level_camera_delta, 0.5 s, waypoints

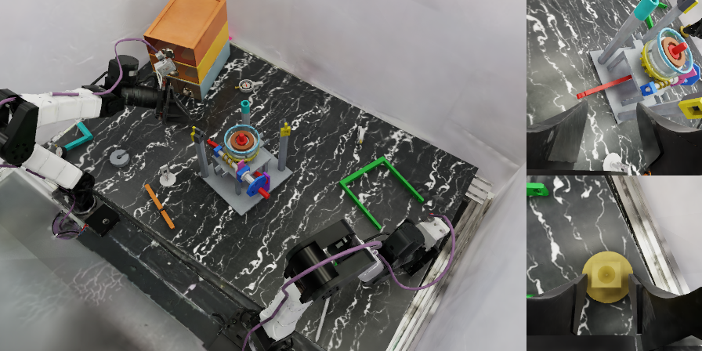R 397 1072 441, 72 51 46, 54 0 -84, 52. L -200 945 777, 94 33 12, 28 -50 -82, 61. Camera 1105, 1 85 53, 100 -1 0

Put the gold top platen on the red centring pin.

R504486504501499498448 L500500500500500500499
